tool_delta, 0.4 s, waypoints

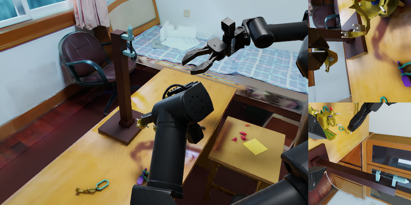R 139 449 822, -84 37 -39, -48 -19 86, 58. L -28 535 603, -55 64 53, -71 -3 -70, 7. Camera 760, 0 61 79, 100 0 0

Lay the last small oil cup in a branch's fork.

R500500500 L509466481494500495493
